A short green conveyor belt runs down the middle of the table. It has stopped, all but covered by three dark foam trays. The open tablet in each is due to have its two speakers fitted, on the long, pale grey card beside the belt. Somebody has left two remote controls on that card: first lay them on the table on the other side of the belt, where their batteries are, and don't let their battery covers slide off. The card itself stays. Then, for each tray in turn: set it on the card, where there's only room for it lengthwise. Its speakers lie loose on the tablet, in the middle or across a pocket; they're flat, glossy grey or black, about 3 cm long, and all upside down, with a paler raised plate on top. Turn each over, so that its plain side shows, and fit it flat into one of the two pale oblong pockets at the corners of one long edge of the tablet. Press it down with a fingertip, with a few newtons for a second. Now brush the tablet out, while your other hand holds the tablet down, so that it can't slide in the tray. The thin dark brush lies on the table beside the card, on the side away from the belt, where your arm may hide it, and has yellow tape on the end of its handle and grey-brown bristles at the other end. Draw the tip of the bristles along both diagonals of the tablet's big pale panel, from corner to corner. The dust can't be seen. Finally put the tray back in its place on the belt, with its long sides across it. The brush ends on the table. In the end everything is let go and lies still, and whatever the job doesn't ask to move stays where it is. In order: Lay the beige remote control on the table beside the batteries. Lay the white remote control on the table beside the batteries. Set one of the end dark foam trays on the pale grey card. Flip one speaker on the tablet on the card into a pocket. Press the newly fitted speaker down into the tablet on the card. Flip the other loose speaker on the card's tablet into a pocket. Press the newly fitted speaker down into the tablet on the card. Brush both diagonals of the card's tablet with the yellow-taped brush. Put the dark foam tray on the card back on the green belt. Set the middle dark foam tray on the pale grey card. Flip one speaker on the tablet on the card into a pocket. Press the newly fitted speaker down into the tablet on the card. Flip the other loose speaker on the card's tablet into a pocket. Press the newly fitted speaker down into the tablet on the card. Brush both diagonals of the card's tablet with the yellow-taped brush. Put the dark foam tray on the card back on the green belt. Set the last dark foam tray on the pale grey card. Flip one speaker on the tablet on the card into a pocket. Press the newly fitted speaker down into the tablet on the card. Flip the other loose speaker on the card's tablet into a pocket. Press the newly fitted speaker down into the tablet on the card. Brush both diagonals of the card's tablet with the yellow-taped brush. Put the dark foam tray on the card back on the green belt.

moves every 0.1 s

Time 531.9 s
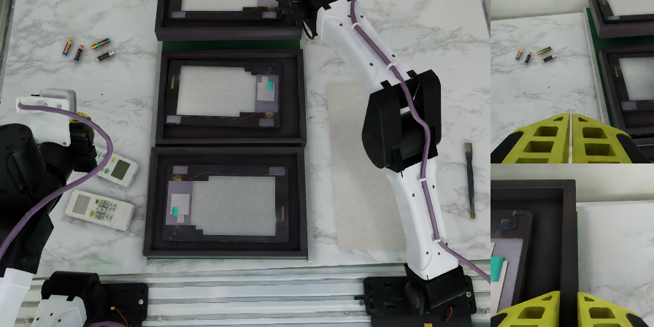C573 R529693405500570571600501499011 L434661320507550586600502491000

R496487510506500503490
R497491506504500502490
R498493504503500501490
R498497502
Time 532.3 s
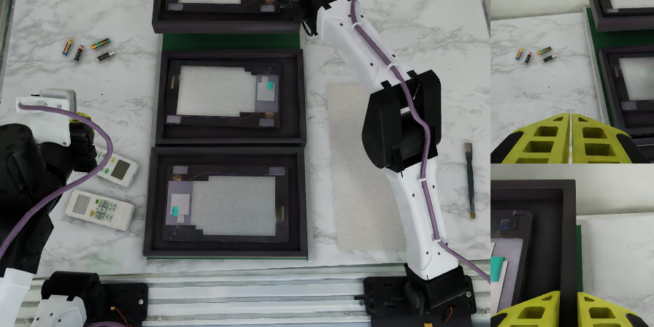C573 R528691407498567574600503499011 L434661320507550586600502491000

hold
hold
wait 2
R501507499
R501513499
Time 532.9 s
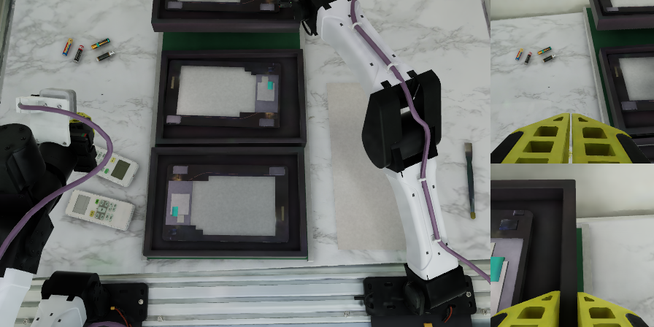C573 R528690407498567575600503499011 L434661320507550586600502491000

R501519498499500498490
R502526497498500497490
R503528496498500497490
R503528497498500497490
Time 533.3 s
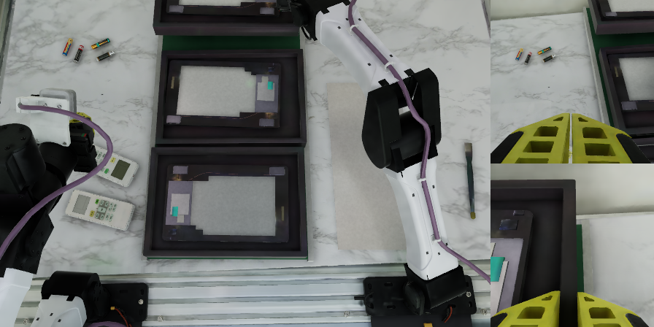C573 R528694408498566575600503499011 L434661320507550586600502491000

R502524497498499497490
R502521498499499497490
R501520498499499497490
R502522497498499496490
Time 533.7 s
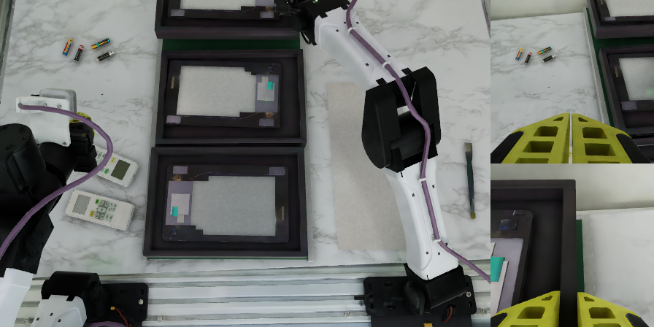C573 R528697408498566575600504499011 L434661320507550586600502491000

R502521497498499496490
R501523497498499495490
R501526496497499495490
R501526495497499495490
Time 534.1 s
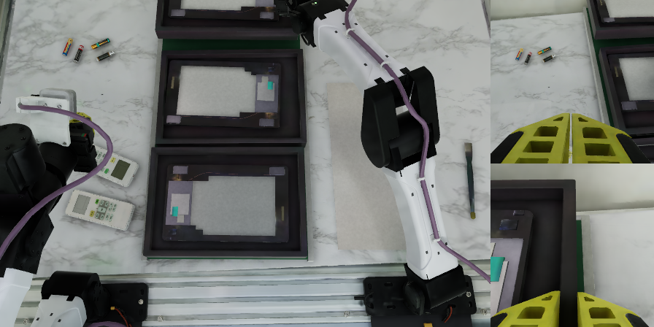C573 R528698408499565576600503499011 L434661320507550586600502491000

R501523494496499495490
R500520494497499495490
R500517494497498496490
R500516495497498496490
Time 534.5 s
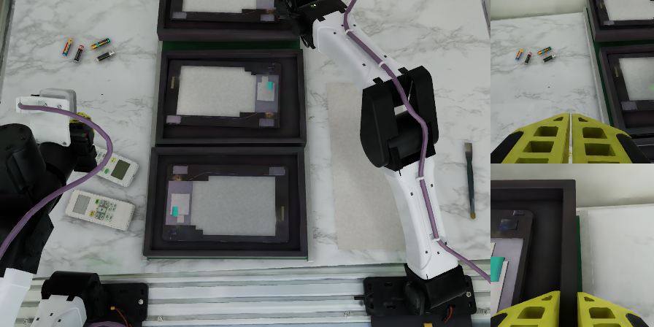C573 R529700408500565576600503498011 L434661320507550586600502491000

R499516494497498496490
R499514495497498496490
R499511495498499497490
R499507497
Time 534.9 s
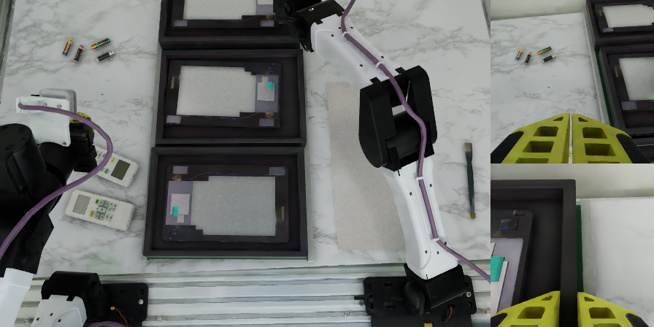C573 R528703407500566575600500499011 L434661320507550586600502491000

R500503499
R501502498
R501502498
R501502498
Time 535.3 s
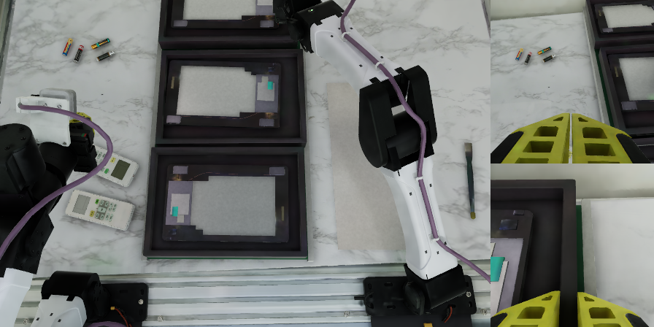C573 R528703407500566575600500499011 L434661320507550586600502491000

R501502498
R501502498
R501502498
R501502498
R501502498
R501501498
R501501498
R501502498
R501501498
R501501498
R501501499
R501501499
hold
R501503499
R501506499
R501505499499500499514
R501505499499500499512
R501505499499500499510
